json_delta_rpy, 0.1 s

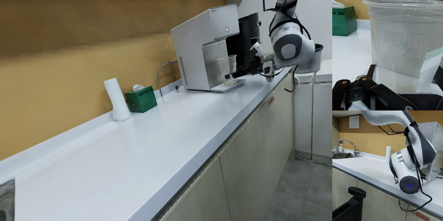R 630 -366 69, 96 23 -16, 23 -97 -1, 83. Camera 193 442 254, 74 -59 -31, -67 -70 -26

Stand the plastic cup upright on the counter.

{"arm": {"position": {"x": 0.4, "y": 0.3, "z": 0.0}}}
